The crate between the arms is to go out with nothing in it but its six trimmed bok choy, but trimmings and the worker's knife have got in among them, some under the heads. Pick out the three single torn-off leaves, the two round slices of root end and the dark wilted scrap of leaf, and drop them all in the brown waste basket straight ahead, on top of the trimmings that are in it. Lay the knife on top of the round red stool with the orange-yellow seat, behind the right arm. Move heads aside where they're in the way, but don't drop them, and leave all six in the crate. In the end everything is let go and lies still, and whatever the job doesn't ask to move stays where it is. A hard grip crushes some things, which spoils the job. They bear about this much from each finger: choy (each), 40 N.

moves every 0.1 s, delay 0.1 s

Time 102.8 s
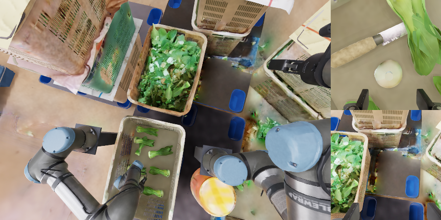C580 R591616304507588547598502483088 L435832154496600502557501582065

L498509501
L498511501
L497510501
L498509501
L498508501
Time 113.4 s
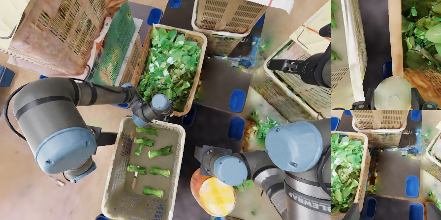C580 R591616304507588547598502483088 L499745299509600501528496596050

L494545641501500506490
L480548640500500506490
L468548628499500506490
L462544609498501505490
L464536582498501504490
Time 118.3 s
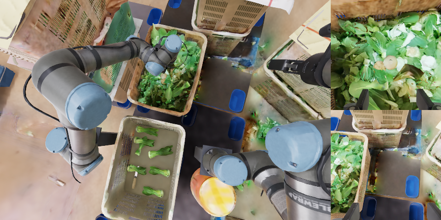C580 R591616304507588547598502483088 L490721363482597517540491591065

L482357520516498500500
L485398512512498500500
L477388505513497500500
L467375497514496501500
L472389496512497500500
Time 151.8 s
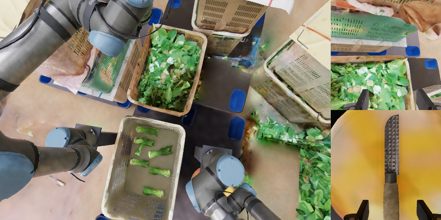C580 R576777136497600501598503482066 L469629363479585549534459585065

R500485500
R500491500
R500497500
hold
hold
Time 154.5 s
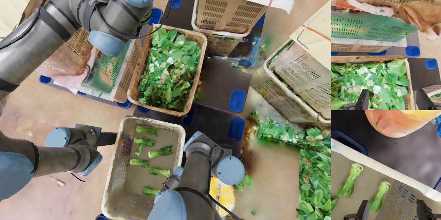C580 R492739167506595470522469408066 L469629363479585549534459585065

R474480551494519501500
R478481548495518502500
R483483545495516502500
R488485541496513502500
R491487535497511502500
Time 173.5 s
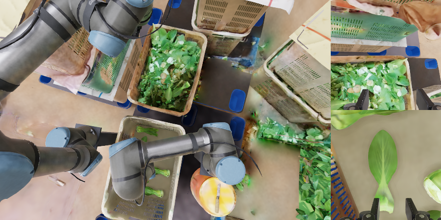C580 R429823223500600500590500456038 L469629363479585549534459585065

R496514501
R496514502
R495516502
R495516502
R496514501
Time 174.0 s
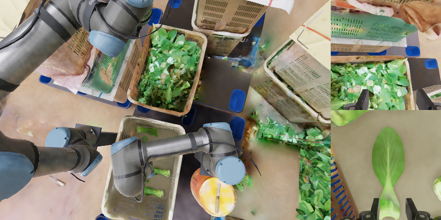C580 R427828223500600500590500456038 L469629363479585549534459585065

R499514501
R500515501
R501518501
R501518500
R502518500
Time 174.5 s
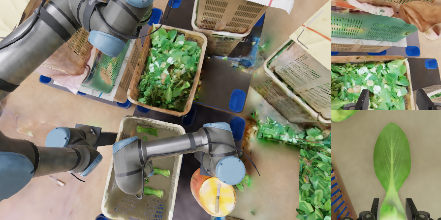C580 R426835224500600500590500456038 L469629363479585549534459585065

R502518500
R501518500
R501518500
R501518500
R502518500
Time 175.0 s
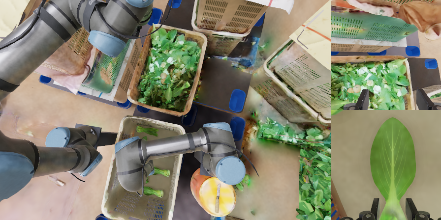C580 R426843224500600500590500456038 L469629363479585549534459585065

R501514500
R501510500
R501506500
R502505500
R502503500
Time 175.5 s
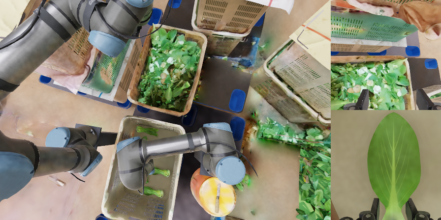C580 R425847224500600500590500456038 L469629363479585549534459585065

R502502500
R502501500
R502501500
R501501500500499500462
R501501500500499500462
R501501500500500500463
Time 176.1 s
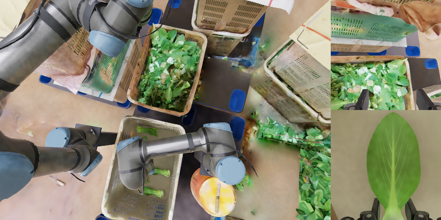C580 R426847224500600500590500456021 L469629363479585549534459585065

R500501500500500500479
R500500500500500500487
R500500500500500500488
R500500500500500500488
hold
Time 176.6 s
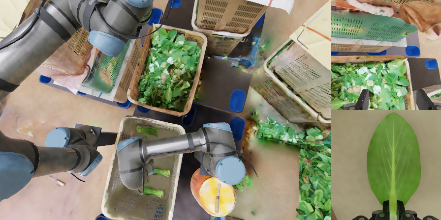C580 R426847224500600500590500456012 L469629363479585549534459585065

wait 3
R500494500
R500488500
R499483500
R497482499
R498482499
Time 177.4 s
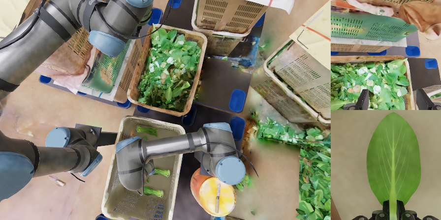C580 R426843224500600500590500456012 L469629363479585549534459585065

R499482499
R498481499
R497481499
R497481500
R498482500
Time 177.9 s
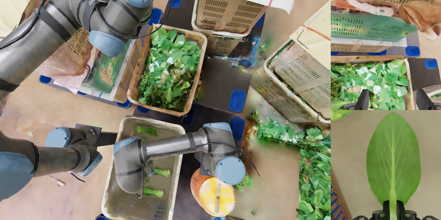C580 R426835224500600500590500456012 L469629363479585549534459585065

R499488500
R499494500
hold
R498499500
R498499500
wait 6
R502491499498500498490
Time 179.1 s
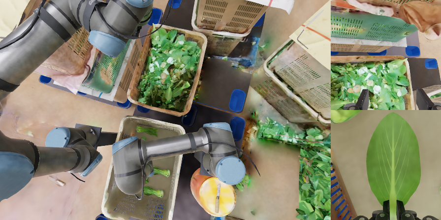C580 R426832224500600500590500456012 L469629363479585549534459585065

R509468498494501495490
R519438497488503492490
R529415497483505490490
R536407496481505489490
R536416496483505490490
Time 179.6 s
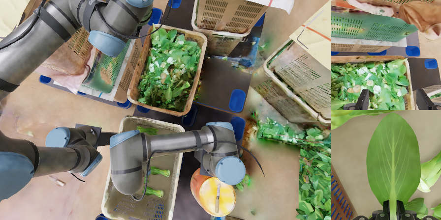C580 R435805222512597481586480454012 L469629363479585549534459585065

R527442496488503494490
R513473498495502498490
R505494499
hold
hold
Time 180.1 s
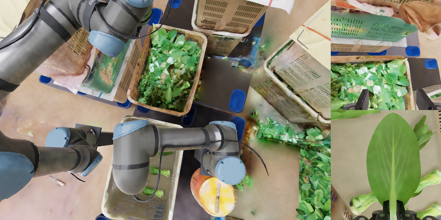C580 R441790222516594471584472453012 L469629363479585549534459585065

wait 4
R496492503499500500490
R485470512496501503490
R470437526492502507490
R462407540490503512490
R464387550489503515490
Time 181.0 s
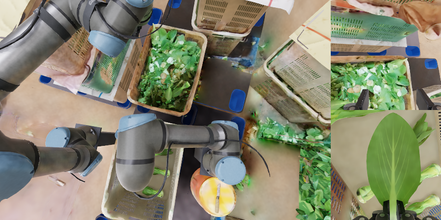C580 R434772229509593463585474454012 L469629363479585549534459585065

R473380555490504516490
R485385553491503515490
R493404544494503513490
R499437529497501509490
R500471513499501505490
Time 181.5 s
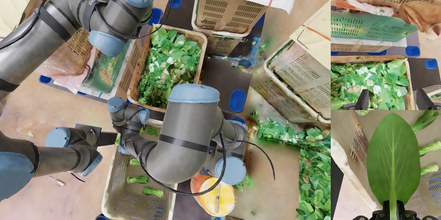C580 R427725251487587452587487452012 L469629363479585549534459585065

R500492504
hold
hold
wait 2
R499503511501501500490
R498513542505502500490
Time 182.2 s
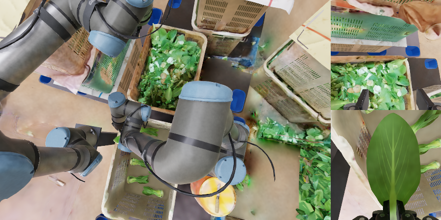C580 R427723252486587452587488452012 L469629363479585549534459585065

R501529586510505500490
R512544629515507500490
R531556661518509498490
R526538610512505498490
R544542617512506496490
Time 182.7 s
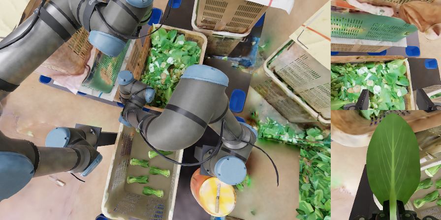C580 R434741306483595473581498442012 L469629363479585549534459585065

R568550633514506494490
R562544618512506494490
R574543604510505493490
R590544603510505491490
R581539590509505492490
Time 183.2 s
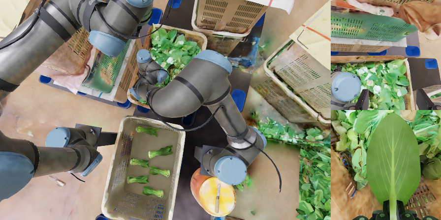C580 R465760358491599492576502435012 L469629363479585549534459585065

R574532566506504493490
R569528554504503494490
R571528553504503494490
R532514521502501496490
R507505504
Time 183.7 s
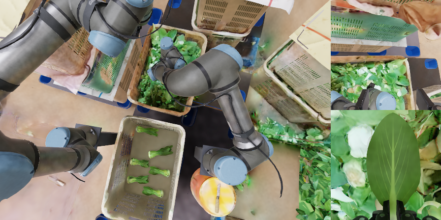C580 R493771381500600500573500431012 L469629363479585549534459585065

R500502500
R500502499
R500502499
R500502499
hold
hold
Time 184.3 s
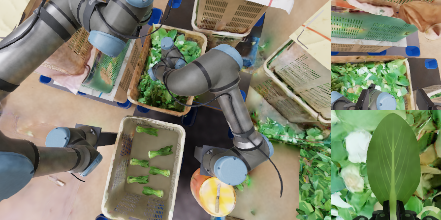C580 R493772381500600500573500432012 L469629363479585549534459585065

hold
hold
R500499500500500500540
R500497500500500500540
R500493500500500500540
R500488500500500500540
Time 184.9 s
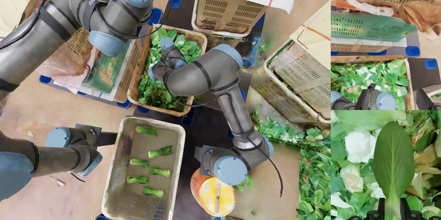C580 R493771381501600500573500432035 L469629363479585549534459585065

R500490500500500501531
R500494500500500501518
R500498500500500500507
R500498501
R500498501
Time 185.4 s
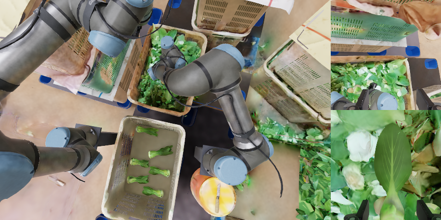C580 R493769381501600500573499432066 L469629363479585549534459585065

R499498501
hold
hold
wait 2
R499476502
R498425504
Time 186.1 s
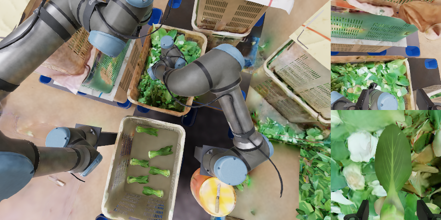C580 R493767381500600500573500432066 L469629363479585549534459585065

R499379502
R502387497
R502440496
R501485498
hold
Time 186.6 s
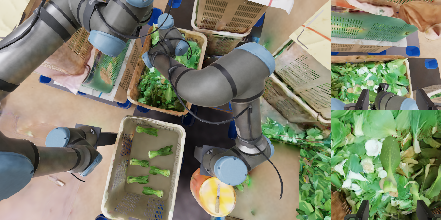C580 R493731381500600500573500432066 L469629363479585549534459585065

R500502500
hold
hold
hold
hold
hold
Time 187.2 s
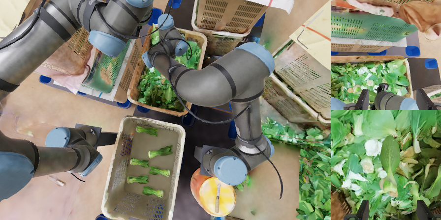C580 R493731381500600500573500432066 L469629363479585549534459585065

hold
hold
hold
hold
hold
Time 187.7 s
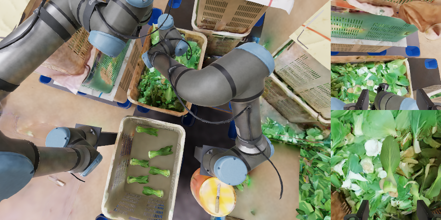C580 R493731381500600500573500432066 L469629363479585549534459585065

hold
hold
hold
hold
hold
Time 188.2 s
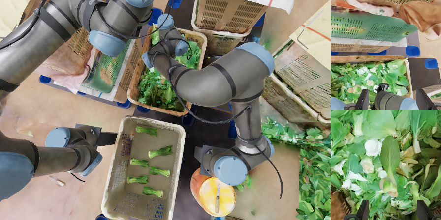C580 R493731381500600500573500432066 L469629363479585549534459585065

done
